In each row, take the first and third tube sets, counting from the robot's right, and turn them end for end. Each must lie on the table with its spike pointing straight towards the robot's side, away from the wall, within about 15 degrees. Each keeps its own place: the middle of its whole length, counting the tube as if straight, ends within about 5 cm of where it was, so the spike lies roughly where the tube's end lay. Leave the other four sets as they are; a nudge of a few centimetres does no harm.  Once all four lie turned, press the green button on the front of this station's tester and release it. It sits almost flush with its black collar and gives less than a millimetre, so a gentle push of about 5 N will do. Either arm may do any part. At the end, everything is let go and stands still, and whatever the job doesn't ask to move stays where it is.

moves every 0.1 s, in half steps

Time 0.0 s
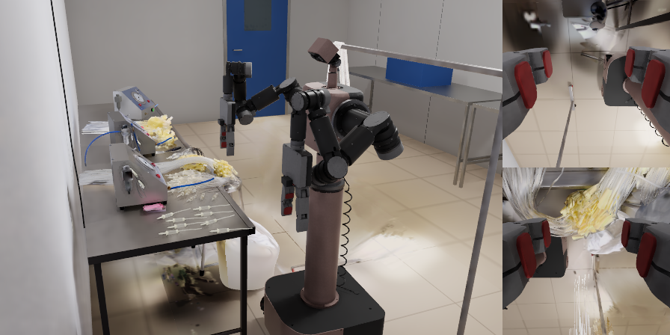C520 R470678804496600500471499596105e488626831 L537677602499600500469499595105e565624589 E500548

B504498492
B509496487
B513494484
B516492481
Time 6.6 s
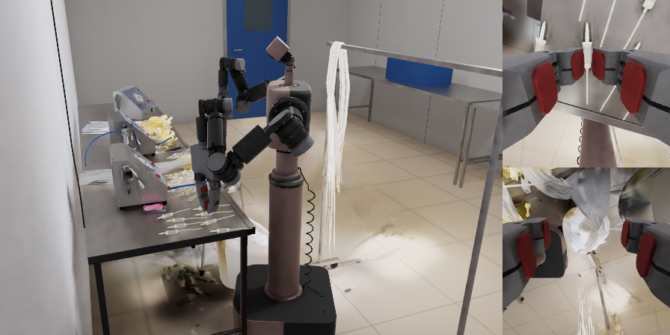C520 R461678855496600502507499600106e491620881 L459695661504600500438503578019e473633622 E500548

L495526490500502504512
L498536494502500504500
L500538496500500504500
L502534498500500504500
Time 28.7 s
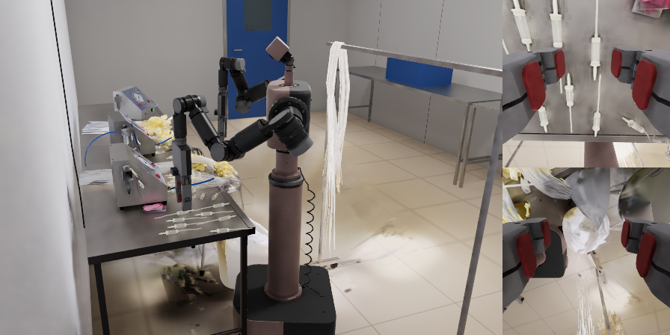C520 R461678855496600502507499600106e491620881 L431697680500600501464499593070e472634661 E500548

L501476412500492500537
L503490410500492500520
L505498410500492500500
L506500430500492500500
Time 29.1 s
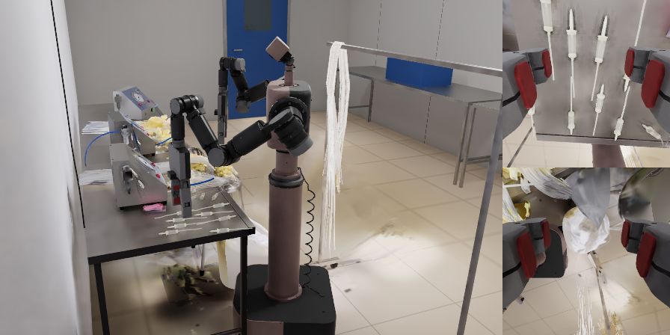C520 R461678855496600502507499600106e491620881 L432693659499600501458499591106e471635650 E500548

L505500446500494500500
L501502474
L500502494e499502486
Le499502490
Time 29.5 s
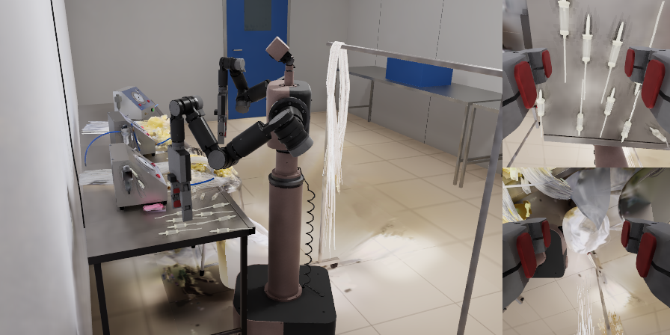C520 R461678855496600502507499600106e491620881 L433693654500600501457499590106e471636645 E500548

hold
hold
hold
L492504496500504500460
L484508497500506500460
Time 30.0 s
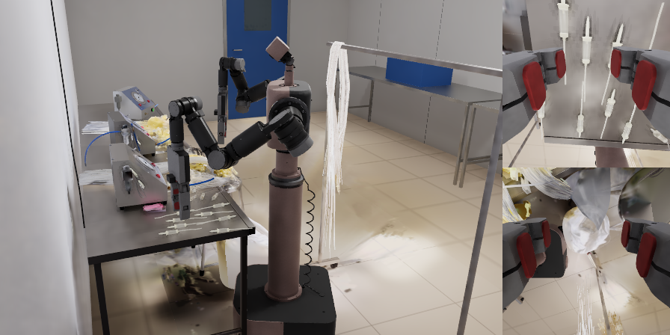C520 R461678855496600502507499600106e491620881 L431694654500600501458499591064e471635644 E500548

L482512495500508500466
L482516495500508500472
L488526497498506500509
L492536496
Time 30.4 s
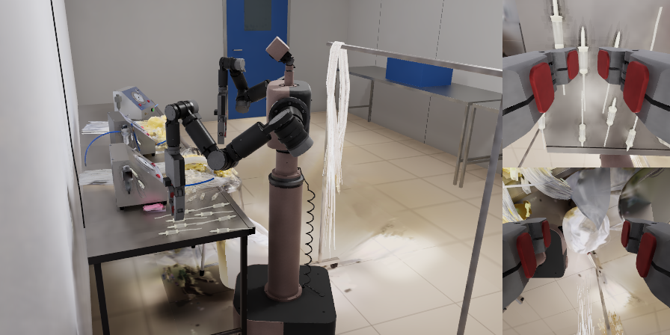C520 R461678855496600502507499600106e491620881 L428699654499600501463499593031e471636642 E500548

L498536498
L502534498
L502528500500500500505
L500524500
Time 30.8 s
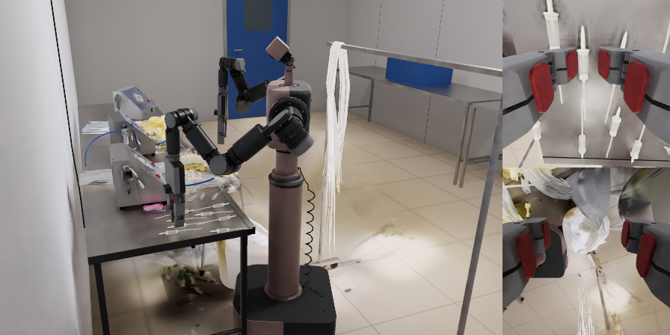C520 R461678855496600502507499600106e491620881 L428705653500600500463500593034e473640641 E500548

L500518498
L502514498
L500508500500500500483
L500506500500500500481
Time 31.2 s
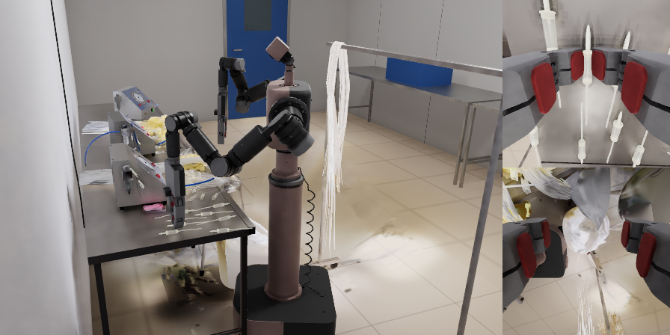C520 R461678855496600502507499600106e491620881 L428708653500600500463500593010e474642641 E500548

L500506500
L502506500500502500510
L502504500
L500504498
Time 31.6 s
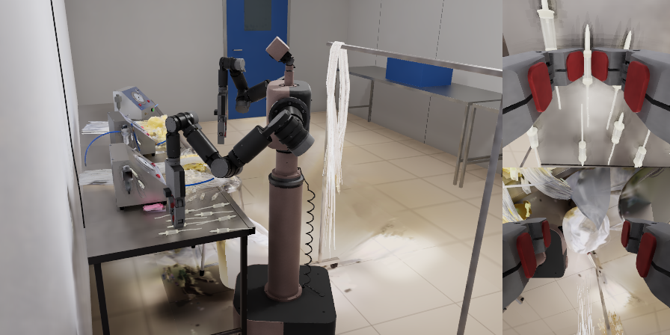C520 R461678855496600502507499600106e491620881 L428708653499600500464499593011e474642641 E500548

hold
hold
L500496500
L500490500
L500478500
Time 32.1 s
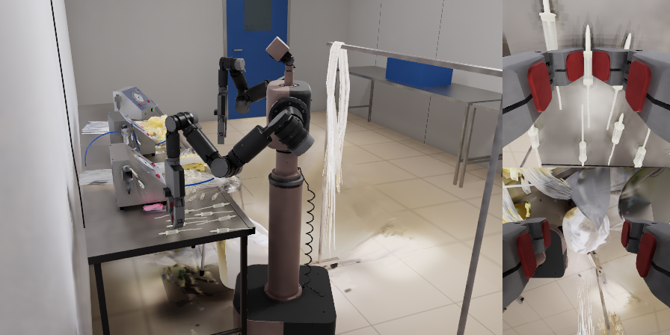C520 R461678855496600502507499600106e491620881 L427707653499600500464500593010e474641641 E500548

L500468500
L500466500
L498468500
L498478500
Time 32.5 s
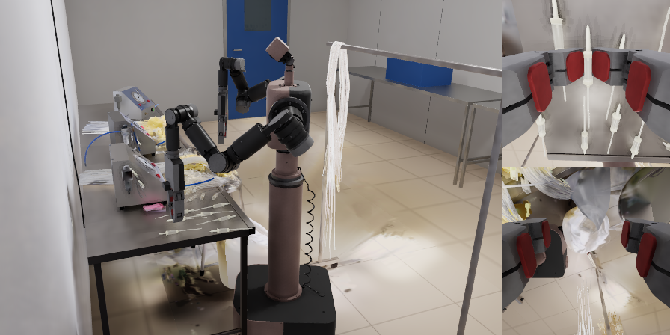C520 R461678855496600502507499600106e491620881 L427701652499600500464500593010e472638641 E500548

L498486500
L500494500
hold
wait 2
L502500502502510500500
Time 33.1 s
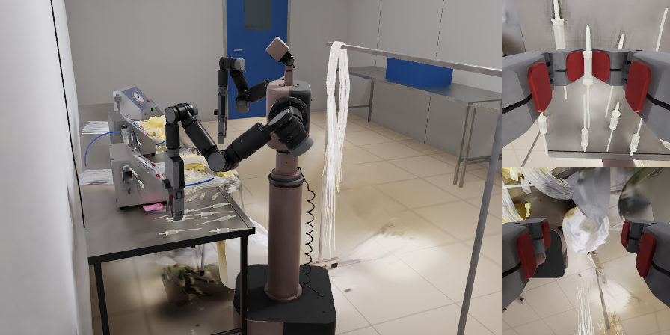C520 R461678855496600502507499600106e491620881 L427699653499600500465499594010e472637641 E500548

L504500502502522500500
L510500501500548500500
Re509486516 L518500501500570500500
Re509484518 L522500501500586500500
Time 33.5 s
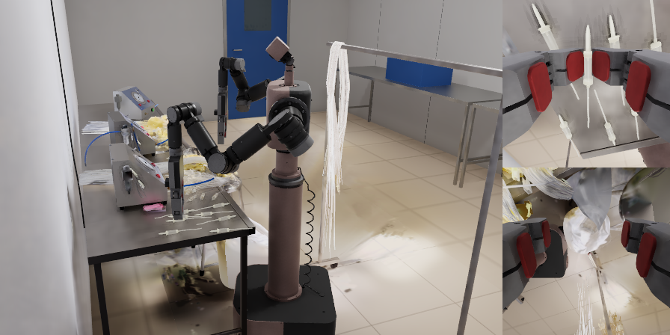C520 R461678854496600502507499600106e492619882 L430699654499600502507499600010e472637638 E500548

L522502501498598500500
L524502499498602500500
L524500499500600500500
L524500501500600500500
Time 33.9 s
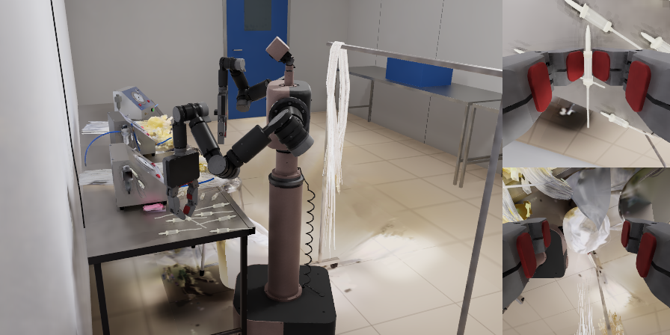C520 R461678854496600502507499600106e492618883 L435699654500600501576500565010e473637631 E500548

L524500501500598500500
R500496496500500500460 L526502501500600500500e504488458
R498490494498498500460e502484506 L526502501500602502500e506488458
R493478488498496502460e498476502 L524500499498602502500
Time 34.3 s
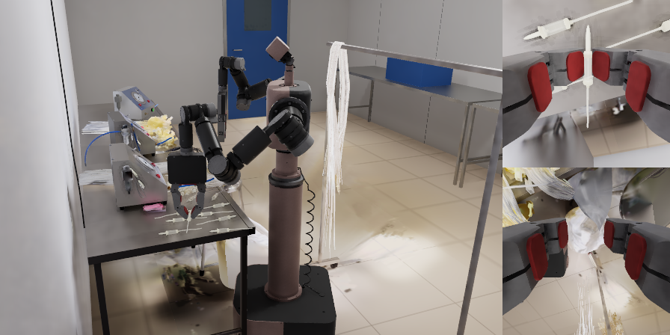C520 R460677853496600501506499600036e492616883 L441699655499600501600501491010e473635623 E500548

R489470483500496504460 L524500501498598500500
R482466465498494506495 L524500501500598500500
R477464451498492508500 L524500501500600500500
R472466433499488510500 L522504501500590500500
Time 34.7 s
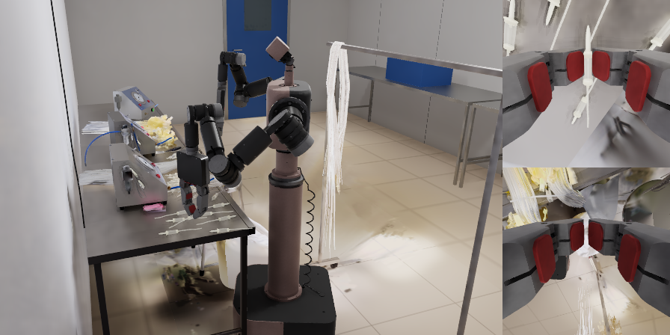C520 R457669845491600500501500600012e488611878 L446699656499600501566501425010e474634619 E500548

R469472420497486512500 L518508501500576500500
R467484404497486512500 L514516499500552500500
R462492394497484512500 L510522499500530500500
R462500392497484512500 L504526500500514500500
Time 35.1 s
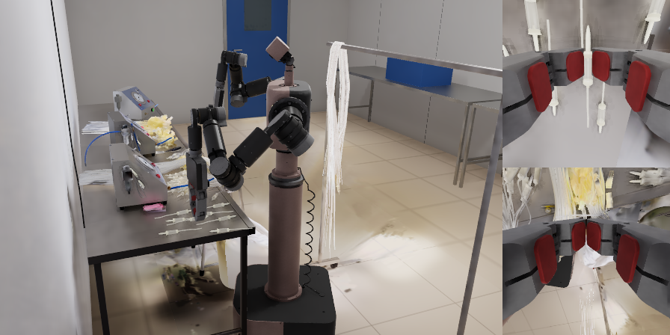C520 R449666824482598496490502599011e482609867 L448703656499600501536501407010e476635617 E500548

R464506392497484512500 L502528500
R464514392497484512500 L502524498
R462520392497482514500 L502520498
R462524394497482514500 L502510500500500500521
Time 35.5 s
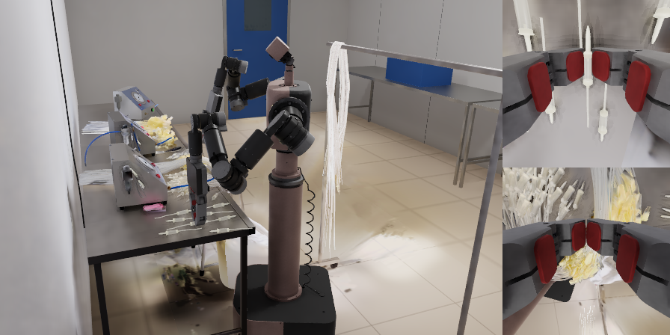C520 R440669801473596490478503597011e478612854 L448707656499600501535501406017e477638616 E500548

R462526396497484512500 L502502500500500500521
R460530400497484512500 L500492500500500500506
R458534402497484512500e498542434 L500486500
R456538404499486510500e502550430 L500472500
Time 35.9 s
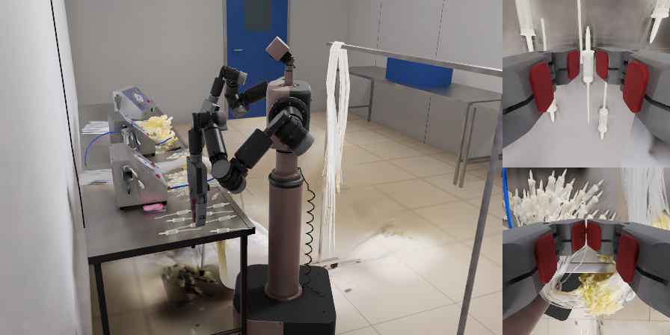C520 R430675780465592485466503594011e477618842 L448705656499600501534501406026e477636616 E500548

R456540402497486510500 L500462498
R455542414497484512500 L491444475500500500540
R454542429499486512500e512544457 L481428451500500500540e492440472
R457538442498490508500e516546457 L469430420500500502540e505438456
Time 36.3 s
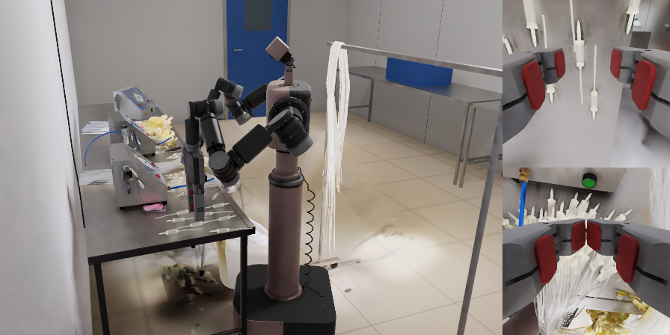C520 R420683763459589479456501590011e478626832 L446693649500600501534501406077e475628613 E500548

R465536450496490506500 L462440394500500502538
R466528466498492506500 L461460386500496500520
R473524478500496504500e511524477 L463474386
R481516489500498502500e513528477 L473490411
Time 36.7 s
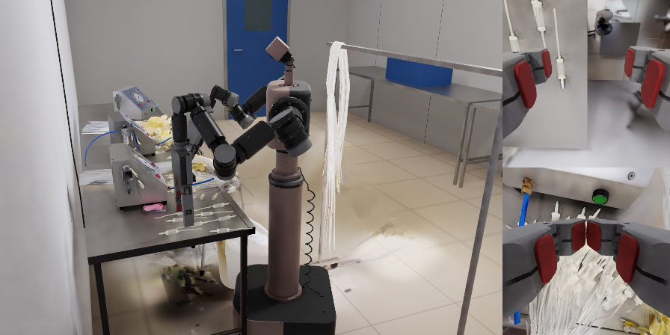C520 R413688756456587476452499588011e480630827 L439685628500600501534501406106e479619603 E500548

R490510493498496502500 L480498435
R494506496 L490500467
R498504502 L497500490
hold
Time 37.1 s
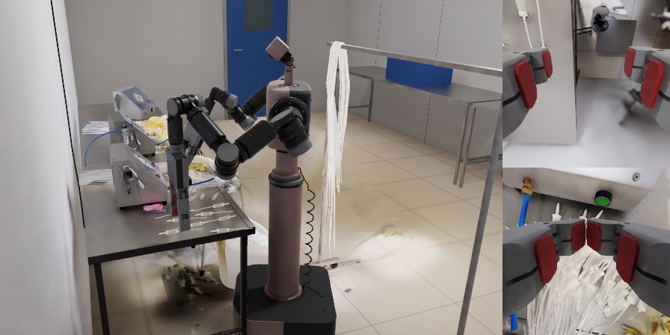C520 R412690755456586475450500587011e481633826 L437685618499600500536500407106e481617600 E500548

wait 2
R488508497
R476516495
R468524496
R464530496e507504480
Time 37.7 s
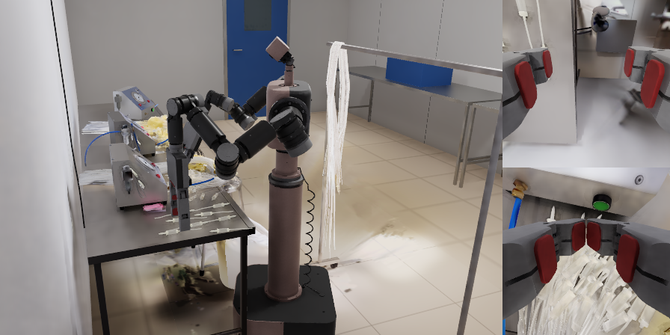C520 R408693754456586475450500587011e481632826 L437685618499600500536500407106e481617600 E500548

R470524498e507502478
R478516493
R482508495
R488500499
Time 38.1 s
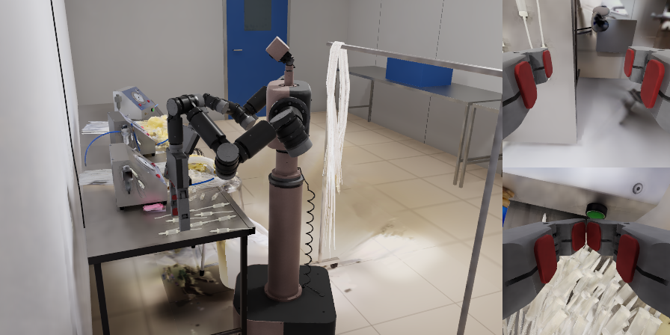C520 R402697753456586475450500587011e482632823 L437685618499600500536500407106e481617600 E500548

R492500496
R494500496
hold
hold
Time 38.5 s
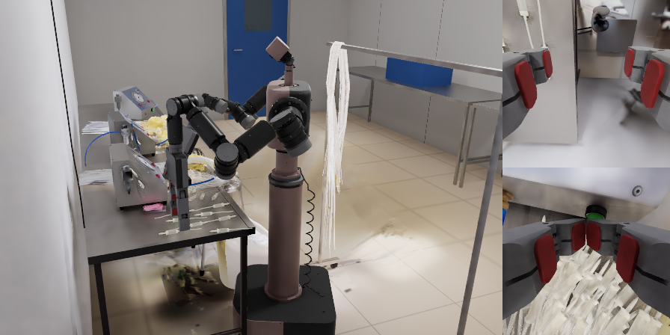C520 R401697753456586475450500587011e482631822 L436685618499600500535500406106e481617601 E500548

hold
hold
R510494505
R523490511502502498500
R531470510500502500540
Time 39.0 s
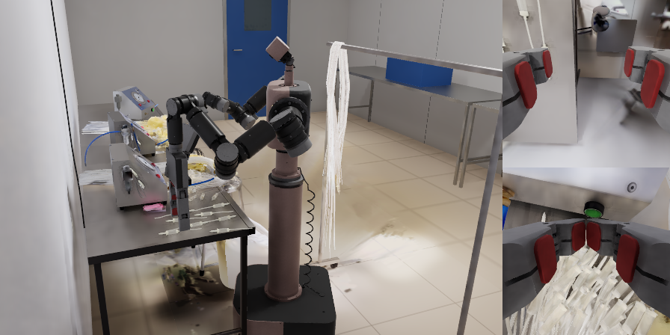C520 R404694755456587476451500587025e482631823 L436685618499600500535500406106e481617601 E500548

R537452512500500500540
R541438512500498500540
R543436516500500500540
R535448510498500500539
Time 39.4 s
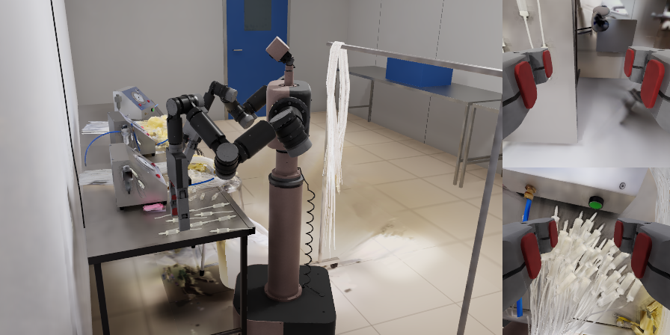C520 R412684758457587476451499587087e481630824 L436685618499600500535500406106e481617601 E500548

R522464507498500500522
R510482503500500502506
R502496498
hold
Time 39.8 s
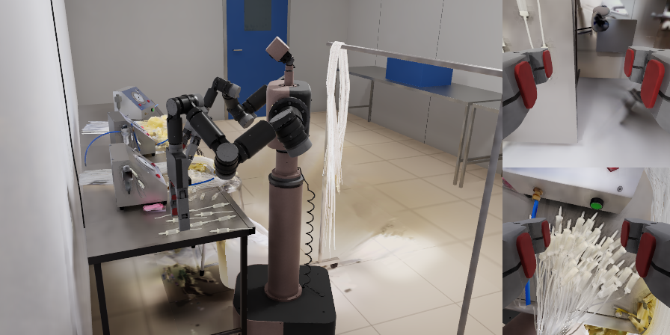C520 R415679758456586476451499587106e481629825 L436685618499600500535500406106e481617601 E500548

hold
hold
hold
hold
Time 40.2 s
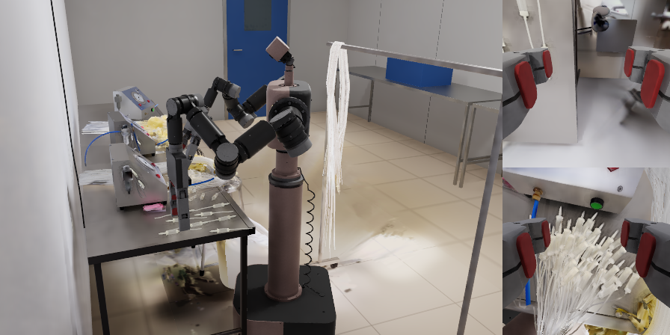C520 R415679758456586476451500587106e481629825 L436685618499600500535500406106e481617601 E500548

hold
hold
hold
hold
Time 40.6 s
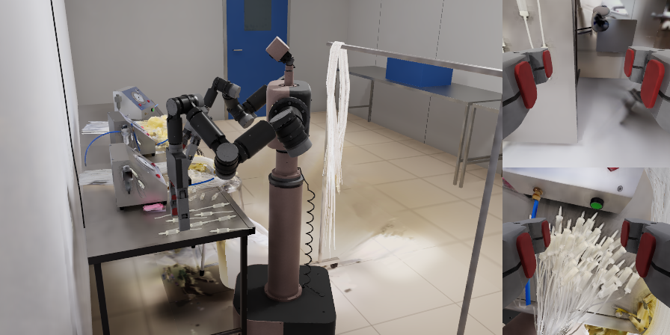C520 R415679758456586476451500587106e481629825 L436685618499600500535500406106e481617601 E500548

hold
hold
hold
hold
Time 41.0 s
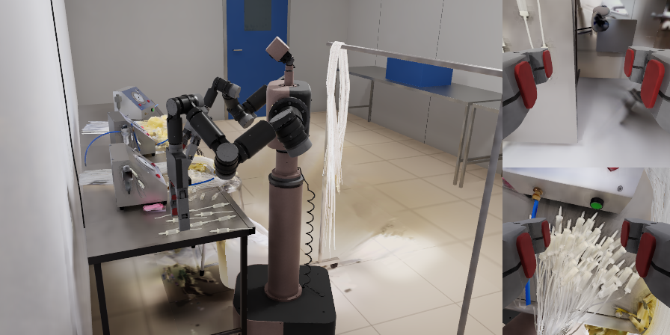C520 R415679758456586476451500587106e481629825 L436685618499600500535500406106e481617601 E500548

done
